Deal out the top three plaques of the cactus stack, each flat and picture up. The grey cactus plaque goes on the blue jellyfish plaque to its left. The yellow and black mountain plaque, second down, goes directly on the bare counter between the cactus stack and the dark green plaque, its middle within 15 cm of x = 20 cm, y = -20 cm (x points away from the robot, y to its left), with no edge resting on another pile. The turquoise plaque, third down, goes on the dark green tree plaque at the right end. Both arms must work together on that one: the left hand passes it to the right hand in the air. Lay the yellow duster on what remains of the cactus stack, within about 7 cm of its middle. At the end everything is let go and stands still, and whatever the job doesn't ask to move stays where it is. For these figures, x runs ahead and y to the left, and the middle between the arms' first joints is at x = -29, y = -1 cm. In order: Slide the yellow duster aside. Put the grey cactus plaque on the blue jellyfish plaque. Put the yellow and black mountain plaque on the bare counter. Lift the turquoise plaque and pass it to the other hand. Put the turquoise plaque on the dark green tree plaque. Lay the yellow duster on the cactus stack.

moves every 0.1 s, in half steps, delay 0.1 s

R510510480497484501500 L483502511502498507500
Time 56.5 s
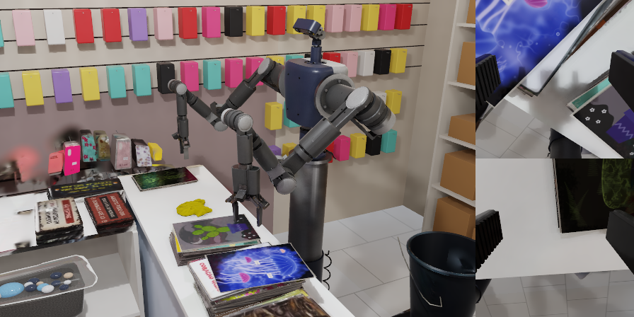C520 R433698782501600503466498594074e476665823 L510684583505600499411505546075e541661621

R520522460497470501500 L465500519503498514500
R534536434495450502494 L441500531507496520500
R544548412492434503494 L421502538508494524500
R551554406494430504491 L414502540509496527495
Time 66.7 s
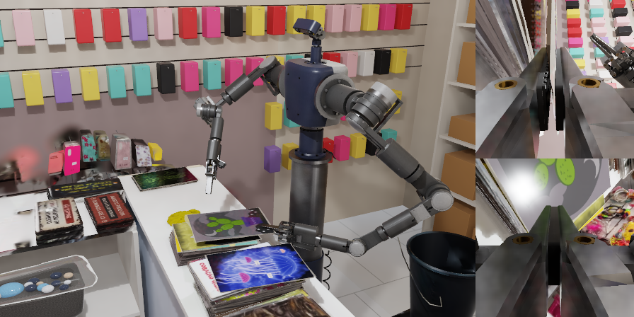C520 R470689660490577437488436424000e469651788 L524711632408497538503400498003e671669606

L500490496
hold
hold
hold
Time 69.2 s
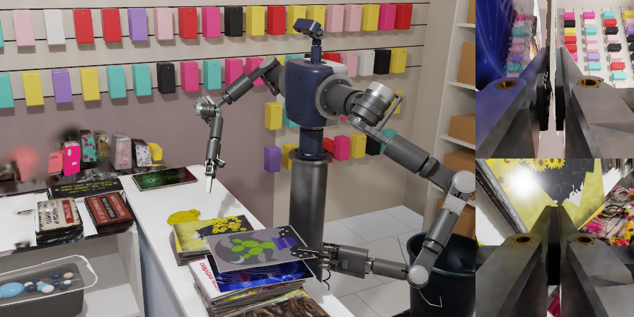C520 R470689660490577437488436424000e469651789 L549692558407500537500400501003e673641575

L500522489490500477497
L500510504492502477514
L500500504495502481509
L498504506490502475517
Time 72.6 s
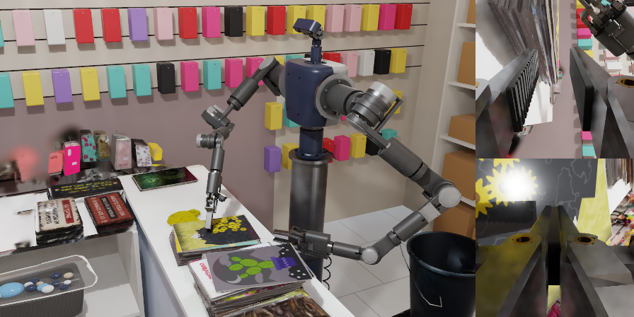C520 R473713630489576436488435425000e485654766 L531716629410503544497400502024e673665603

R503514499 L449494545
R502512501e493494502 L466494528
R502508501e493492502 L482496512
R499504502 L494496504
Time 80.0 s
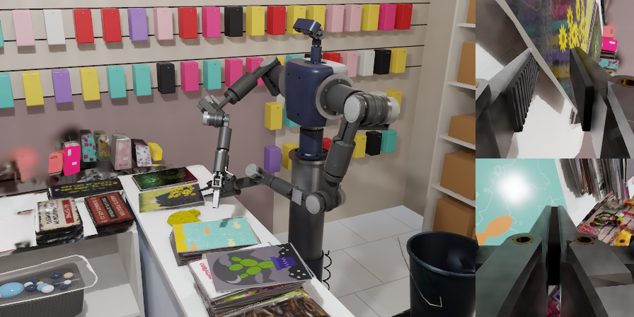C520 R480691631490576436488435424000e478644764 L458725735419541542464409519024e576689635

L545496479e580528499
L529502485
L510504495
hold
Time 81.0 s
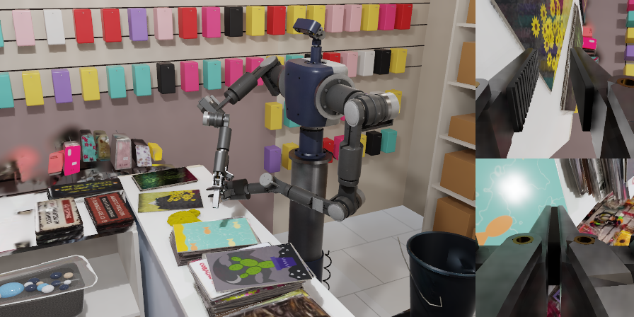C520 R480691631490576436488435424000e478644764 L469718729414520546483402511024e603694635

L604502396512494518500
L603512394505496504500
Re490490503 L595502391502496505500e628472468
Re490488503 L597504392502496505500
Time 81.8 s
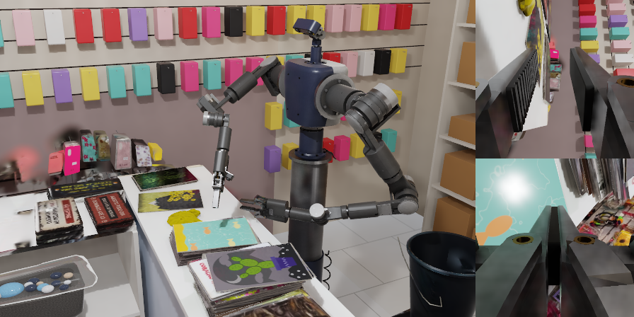C520 R478691630489576436489435425000e477644764 L507715684409503541497400501024e657683630

R461590502 L570508375502492501500e560454433
R459610495 L557508368498488499500
R483592487 L542508379498488499500
R506562479 L532508390499486497500
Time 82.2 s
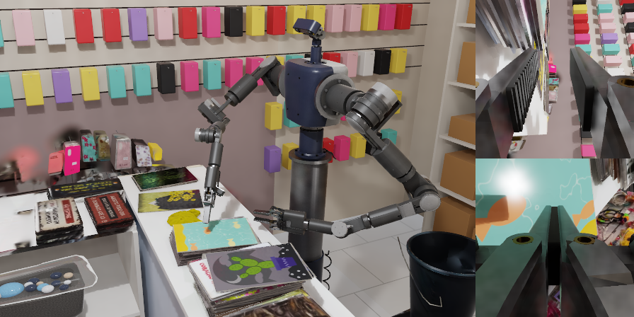C520 R470711630488577437488436424000e480648765 L519715659406501534499400501024e668675620

R513534482 L515504405499484497500
R507522494 L506502419500486500500
R500514500 L500500444500490500500
R500510500 L501502464498492499500e505498521
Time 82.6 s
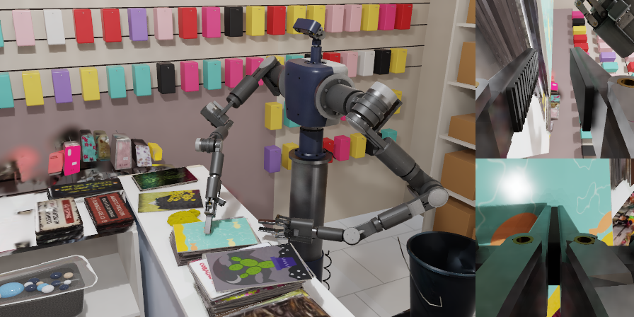C520 R472716627490576436488435425000e483650763 L521716641403502525498400501024e672672620

R500506500 L501500485e504500519
L500500494
hold
hold
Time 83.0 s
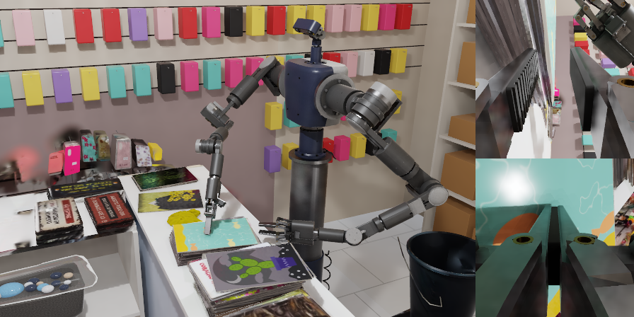C520 R472716627489576436488435425000e483651763 L521716640403503523498400501024e673672622

R500502500 L500500500
R502506501 L498498499
R507504503 L490500498
R513502505 L484500496
R526502510 L489498496
R534502513 L496498499
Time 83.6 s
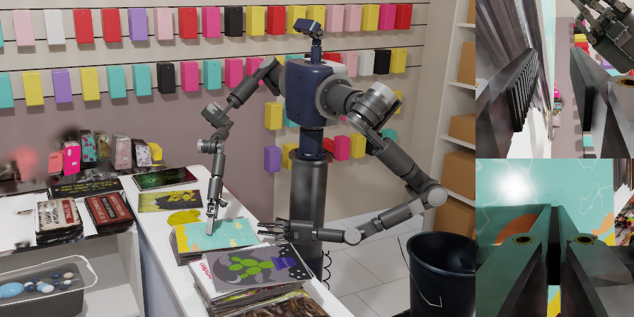C520 R475716627489576436488435425000e484652764 L519716639403502522498400501024e672672622

R543502517
R547502518
R545504517
R544502515
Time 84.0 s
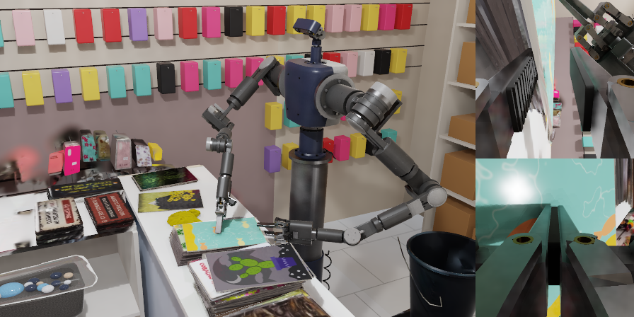C520 R484716631489576436488435425000e484654766 L519716639403502522498400501024e672672621

R532502512
R521502508
R509502504 L506500502
R504502501 L511500504
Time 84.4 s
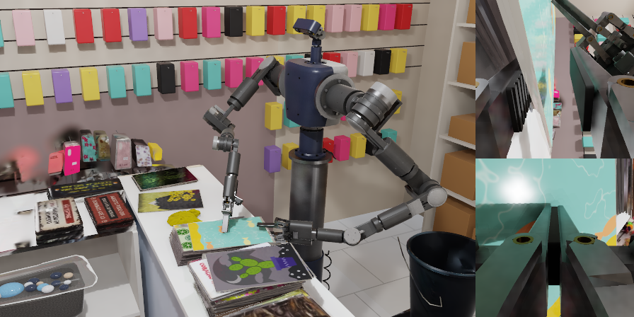C520 R488716632489576436489435425000e485656767 L519716639403502522498400501024e672672622

L507500503
hold
hold
hold
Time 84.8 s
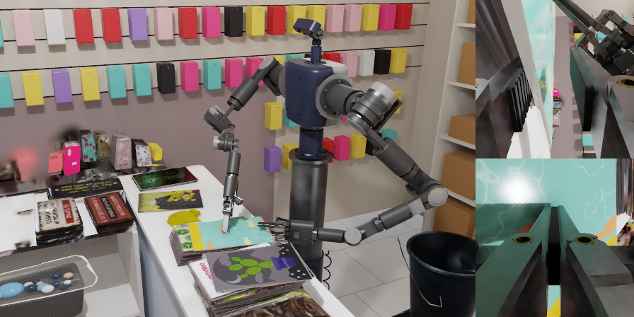C520 R488716632489576436489435425000e485656767 L520716639403502523498400501024e673672622

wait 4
L510500502
L518500505
L511502504
L504502501
hold
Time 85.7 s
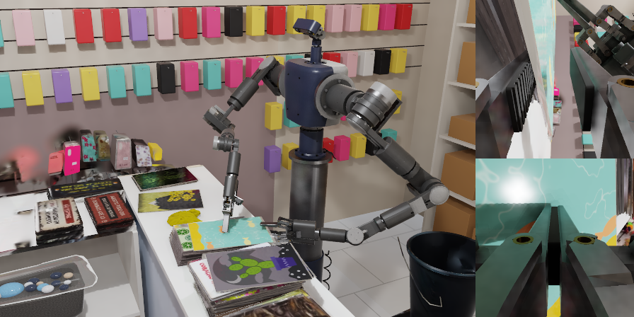C520 R488716632489576436489435425000e485656767 L522716640403503523498400501024e674671623

hold
hold
R500488500501500498500 L500500500502500501487
R499474502 L500500500502500501487
R488440508492506503500 L500500500500500500479
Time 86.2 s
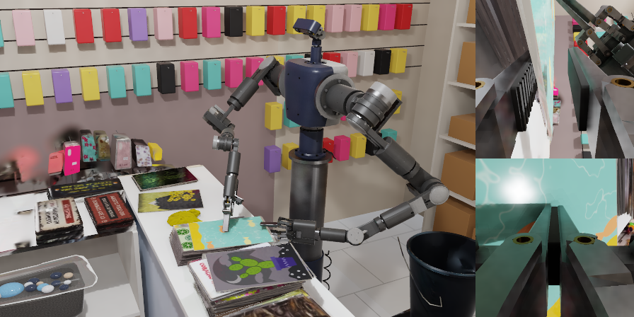C520 R489716633490577437488436424000e484655769 L523717640403502523498400501010e674671623

R478412517484512507500 L500498500500500500490
R468412528479516511514
R462424532473522513506
R462446539471524515507 L497490501
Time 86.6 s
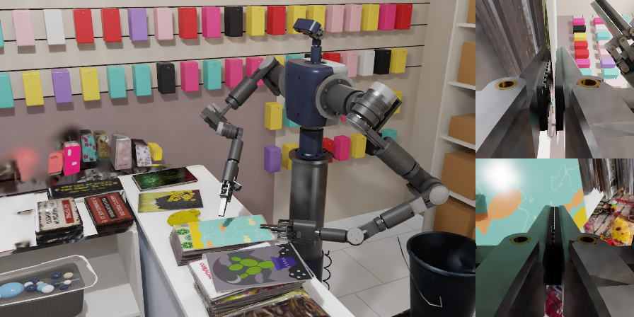C520 R482697638475565428483424437007e481658776 L523716640403502523498400501003e674671621

R462464543468526516500 L495478502500500504497
R461472545468528516505 L484470509502502505497e487502456
R466476545466528515505 L466464506502500505497
R466476543466528515506 L435466514
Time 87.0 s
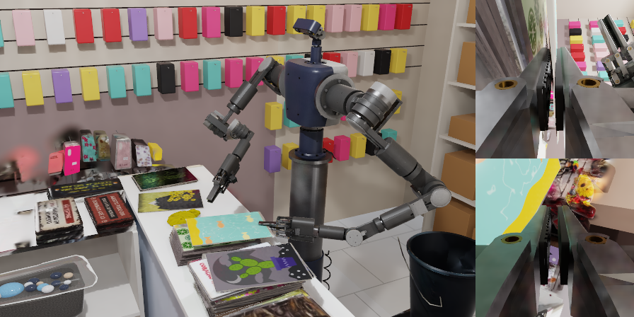C520 R471688646452541422484409462007e487669787 L519711640402499521501400499003e670672614

R466480545469528514500e559554542 L407470514
R474482552472524513507e553544542 L394468515
R479484560475522514506 L394468519
R488496587480522514510 L399468534
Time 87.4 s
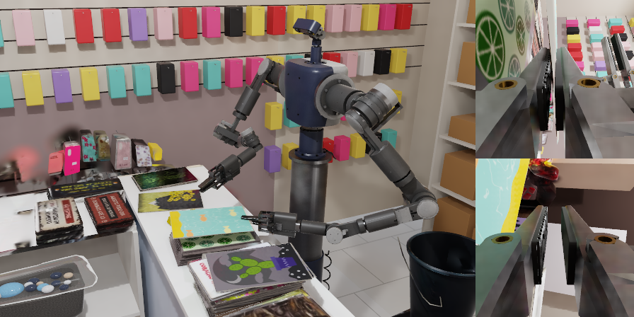C520 R463681657433516428490401487013e499680798 L499707643403499522501400500003e657680610

R498506611484520513508 L404468544
R505514622489516513511e524520588 L424470569500498500497
R507516621491514513508e509508587 L440476588
R505510620490514515511 L436484593503496499497
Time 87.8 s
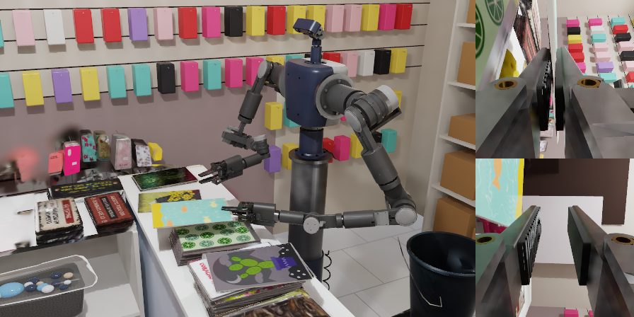C520 R462681681422500437500400500024e507685813 L483703657402500522500400500003e643688617

R505514620491514513508 L425490585
R505526609495514509510 L414488578503498499497
R506534596496512505507e502492556 L408488572e414520578
R508550557501504498506e488490532 L417486571e417514565
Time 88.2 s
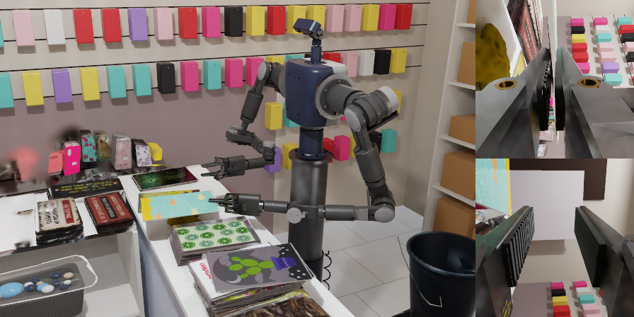C520 R463684705416491446507400506034e511686826 L467703673402503520497400500003e629693633

R507562520507498492500 L425486572498502499497
R504560506509498488500 L447490555
R503560503509498488500 L465488536500504500497
R504544501505498493500e484494496 L485494516e480502501
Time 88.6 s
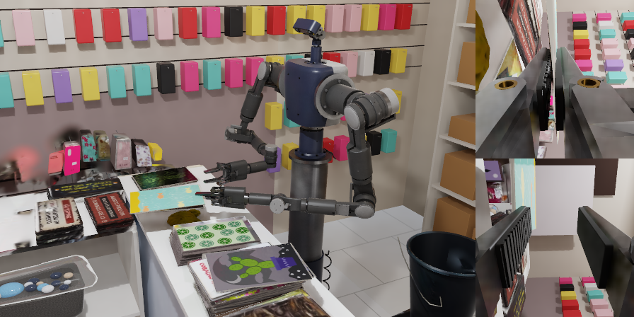C520 R464696708417499445501400501036e509685830 L456702684402504522496400501003e618695642

R504528501502498494500e479494494 L494496504
R502512494
R501502496
hold
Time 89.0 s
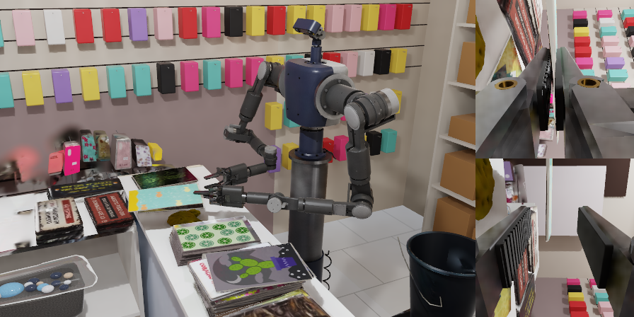C520 R464700708416502445498400499036e508684830 L455702685403504522496400501003e616695641

hold
R480502486
R460502472
R442496461499500502494
R432496454499502502494
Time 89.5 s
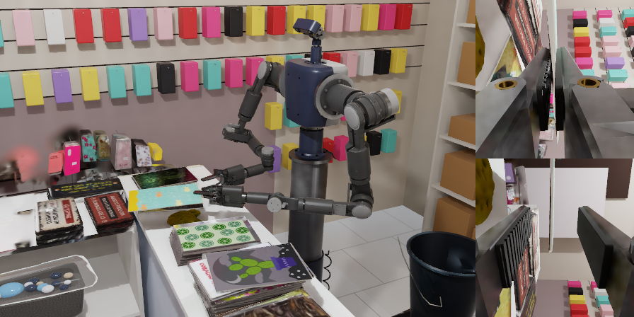C520 R458701704417502444498400499035e504683827 L455702685403504522496400501003e616695641

R449496465499502502483e461486463
R469494480500500500488e464484476
R488494487500498500475
R495496496499500502484
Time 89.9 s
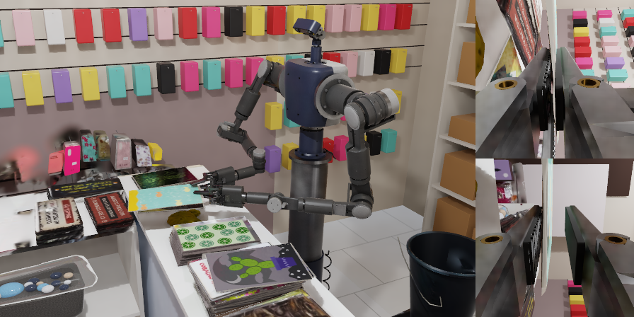C520 R449701699416502446498400499008e499681821 L455701685403503522497400500003e616695641

R501500498500500500493
hold
hold
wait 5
L500498500499500502517
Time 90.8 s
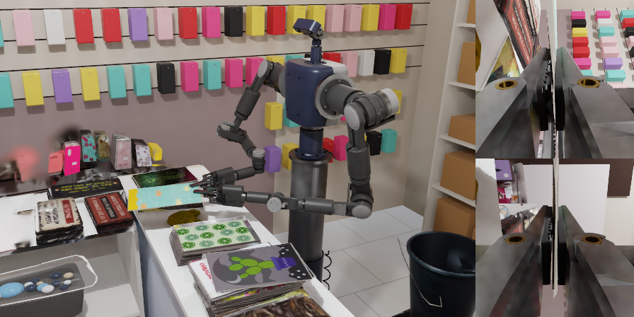C520 R449701699416502446498400499003e499681821 L455701685403503522497400500003e616695641

L500500500500500500517
L500500500502500501515
hold
hold
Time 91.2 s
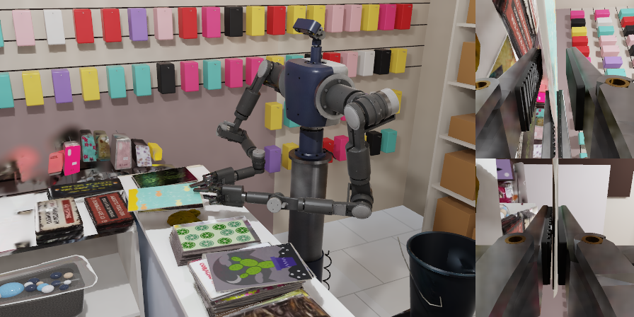C520 R449701699416502446498400498003e499681821 L455700685403502522498400501018e616695642

hold
hold
L516500498
L531500493
R490506526499498502497 L552502488500500500506
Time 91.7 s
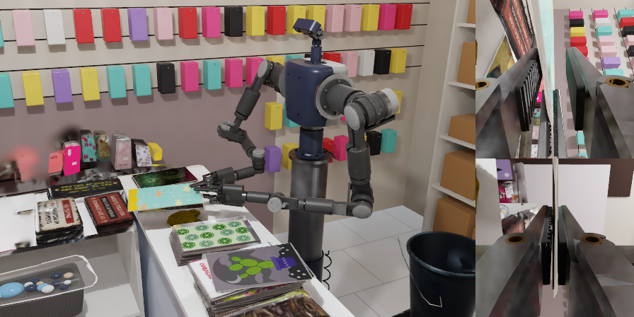C520 R449701699416502446498400499003e498680823 L457700685402502522498400500018e620694641

R479512554 L568504485499500497506
R460522594501498503497e460462583 L596506485499500497506
R448526617501496503497e452446602 L616504487
R440526629503494503497 L630512513
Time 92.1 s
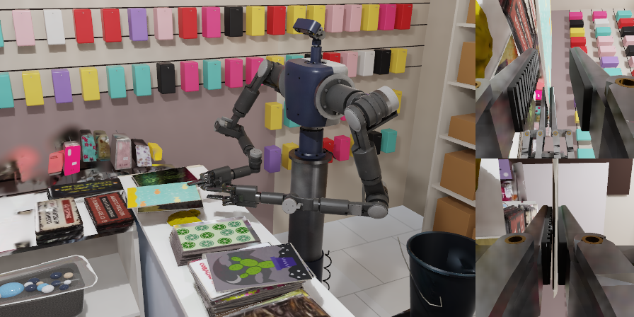C520 R443704715417501444499400501003e494674836 L475699681402502522498400500024e636691639

R437526630503494503497 L634516541502502501500
R445522637503496503497 L639524517504502501500
R455520639503496503497 L641528484502504501500
R467520642504494501497e486422591 L634530459500504500500
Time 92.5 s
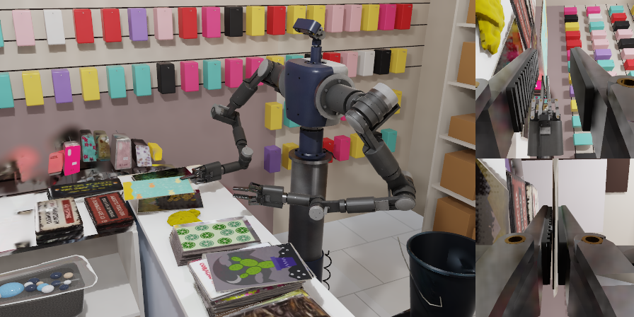C520 R433708741420499440499400503003e489661857 L503701684403497523503400499024e658683637

R474520644504494501497e492420583 L625528447500504500500
R475516643506492502497 L591522458
R477518643506492502497 L559518474497504497500
R483516645504492500497 L528506487
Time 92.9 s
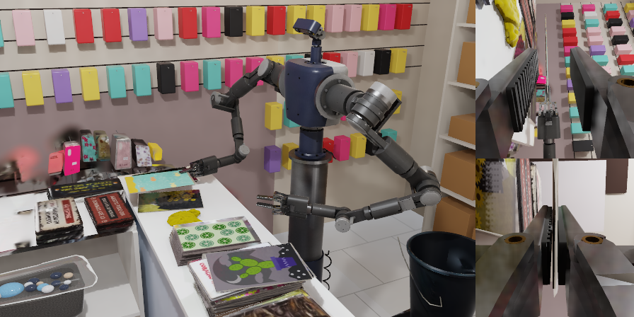C520 R428711769424499435499400502003e489647872 L521705676403495525505400499024e671674628

R489518646506492500497 L510504495
R492516645506492500497
R494518643504492500497
R490520644506494500497
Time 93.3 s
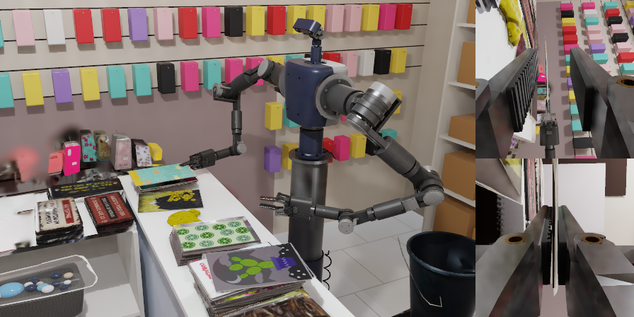C520 R426713798429500430499400501003e491637882 L523705675404496526504400499024e672673626

R484522642506496500497
R485518612504496500497
R491514580
R496518539508500495497
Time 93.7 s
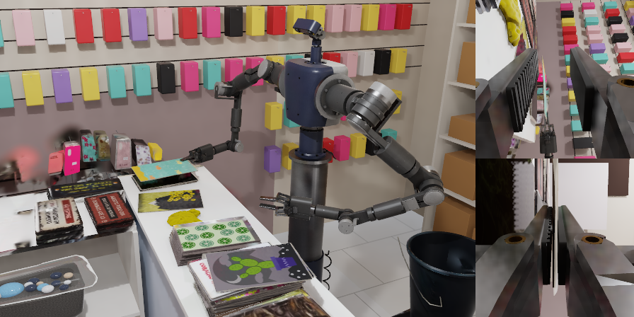C520 R423716822431502428498400499003e493633885 L523705675404496526504400499024e672673626

R500524511513500488497
R497508501514500486514
R494496500513500488509
R492496499519500484518
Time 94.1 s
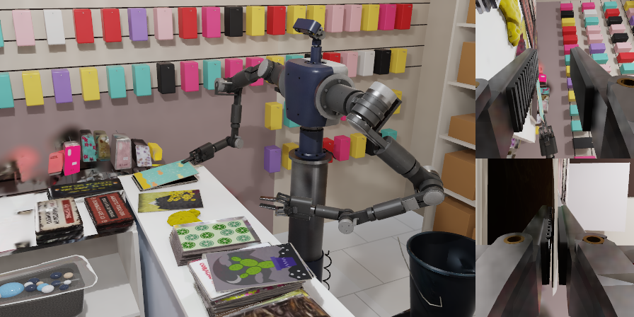C520 R423720823432517429488401489011e494625888 L523705675404496526504400499024e672673626

R492504499526500478511
R491500501522500481512
R492500503519500484507
R503500514510500491500
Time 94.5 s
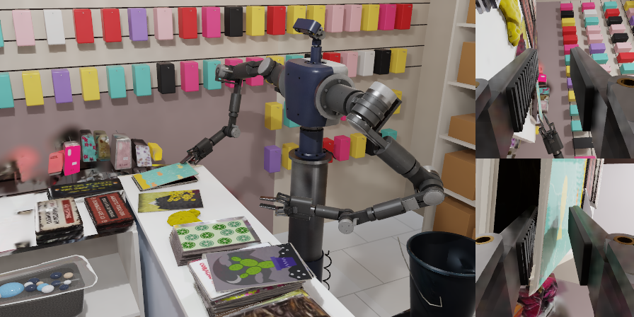C520 R423724822437540433472408472024e495613892 L523705675404496526504400499024e673673626

R513494522
R527504530
R534504534
R535500537500502500500
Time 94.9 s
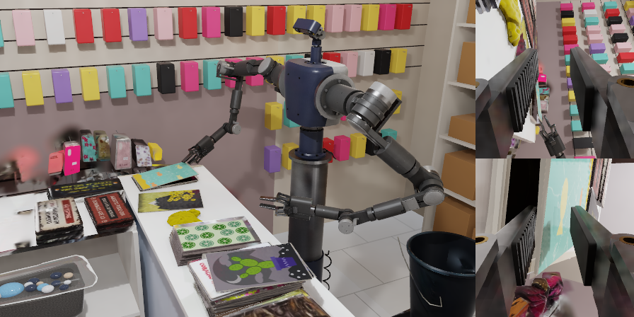C520 R427722827437539433472408472025e497610894 L523705675404496526504400499024e673673626

R534496539499502502500
R521498523
R509502510
hold
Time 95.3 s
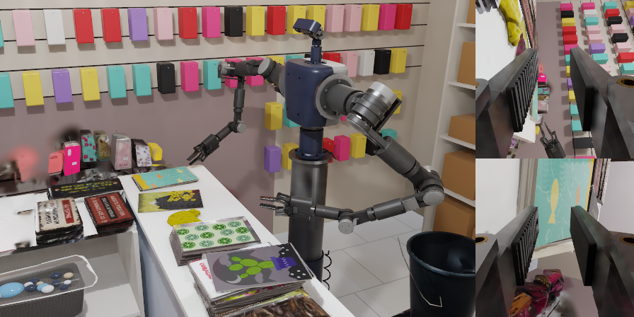C520 R432722832436539434472408473025e498609895 L523705675404496526504400499024e673673626

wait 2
R492476486493500506505 L500500500500500500500
R486454475489502513505
R460458436489512511506
R438466399490520509500
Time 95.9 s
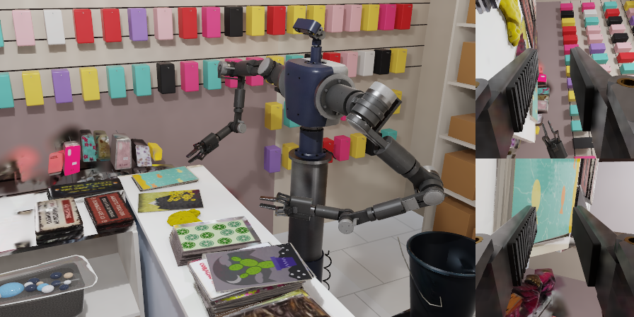C520 R429717828431533435477406476029e497610894 L523705675404496526504400499024e673673626

R426468375490520509500
R427478373492520505500
R425480371492520505505
R426480369492520505505
